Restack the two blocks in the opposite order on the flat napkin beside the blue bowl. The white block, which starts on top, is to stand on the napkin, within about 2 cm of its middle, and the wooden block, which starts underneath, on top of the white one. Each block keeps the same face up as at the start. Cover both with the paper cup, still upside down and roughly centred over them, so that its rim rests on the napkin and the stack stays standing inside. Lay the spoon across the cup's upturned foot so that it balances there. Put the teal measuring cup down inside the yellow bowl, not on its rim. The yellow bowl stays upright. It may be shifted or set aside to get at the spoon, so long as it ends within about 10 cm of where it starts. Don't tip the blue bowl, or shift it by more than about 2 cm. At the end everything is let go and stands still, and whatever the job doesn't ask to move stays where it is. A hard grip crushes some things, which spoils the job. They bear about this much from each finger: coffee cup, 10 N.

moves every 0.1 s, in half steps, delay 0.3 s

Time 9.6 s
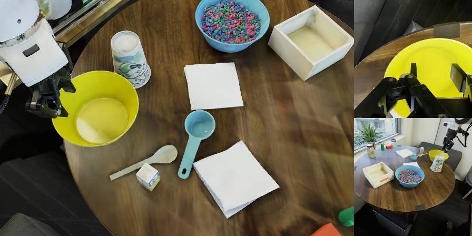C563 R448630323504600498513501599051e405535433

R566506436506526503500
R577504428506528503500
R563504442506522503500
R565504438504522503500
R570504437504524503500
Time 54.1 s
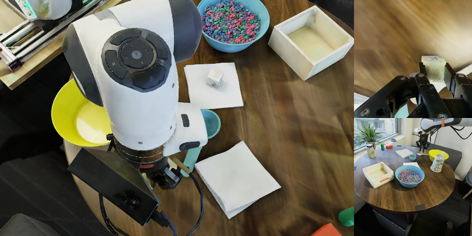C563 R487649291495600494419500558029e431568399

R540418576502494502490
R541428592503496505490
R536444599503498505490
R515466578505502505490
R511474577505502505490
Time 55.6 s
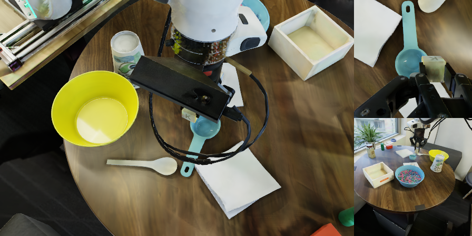C563 R509632321496600493413500549029e432553415

R516478562
R519486566
R519492566500502502490
R523498567
R516496551
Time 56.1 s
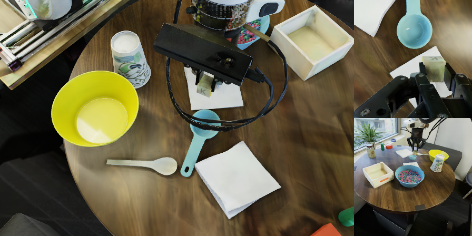C563 R516629333497600493411500546029e432550420

R510506538496502501490
R503514527
R500520522
R499520520
R497514516
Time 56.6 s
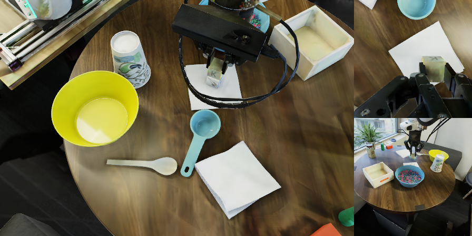C563 R522631343496600494410499544029e432548423

R496508511
R493506507
R493506503
R493506503498504500490
R493506503
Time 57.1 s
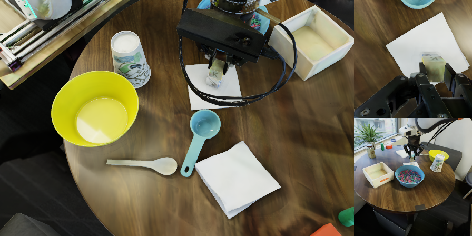C563 R523636346496600494410499544029e433548424

R494500501
R494496501
R494492499
R494490499
R494490499
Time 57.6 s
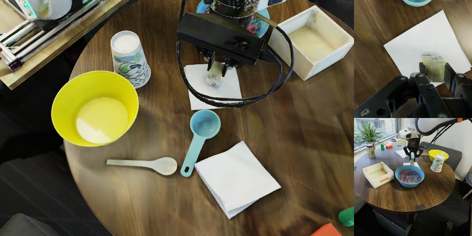C563 R523639347496600494410499544029e433548424

R494490499
R494492499
R494492499
R496496501
hold
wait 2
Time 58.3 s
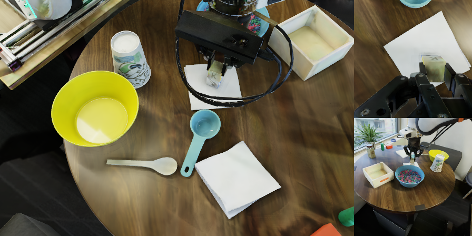C563 R522638347496600493411500545029e432548424

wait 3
R503504505
R506508513
R506514515
R504518513
R501516508
